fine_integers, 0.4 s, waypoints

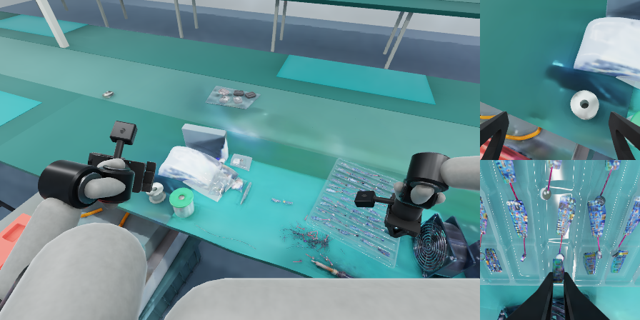R 363 -345 24, -9 -14 -99, 85 -53 0, 9. L 454 330 166, 73 14 -66, -2 -97 -23, 89. Base. Camera 64 63 599, 70 0 -71, 0 -100 0
36350,-34456,2393,26714,14779,-2313,930,45413,33049,16605,-26883,1574,-11713,8902,0,0,0

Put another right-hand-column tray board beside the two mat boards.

38240,-31829,5883,26741,14683,-2285,440,45405,33170,16574,-26855,1554,-11697,8902,0,0,7
